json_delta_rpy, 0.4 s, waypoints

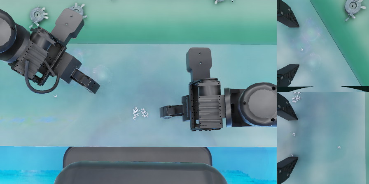R 226 -133 -5, 0 6 -100, 4 -100 -6, 98. L 315 161 7, -4 -8 -100, -51 -86 9, 99. Camera 150 -6 850, 15 0 -99, 1 -100 0

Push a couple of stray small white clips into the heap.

{"right": {"position": {"x": -0.2, "y": 71.6, "z": 1.0}, "rotation": {"roll": 0.7, "pitch": -0.1, "yaw": -1.8}}, "left": {"position": {"x": 9.3, "y": 19.1, "z": -10.2}, "rotation": {"roll": 0.8, "pitch": -0.1, "yaw": -1.5}, "grip": 0.91}}
